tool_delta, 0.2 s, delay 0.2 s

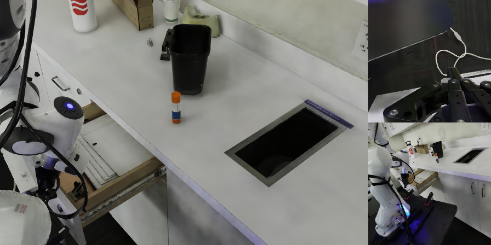R -397 901 738, -42 91 2, -53 -26 81, 0. Camera 849, 0 66 75, 100 0 0

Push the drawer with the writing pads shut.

R496493519498502497500
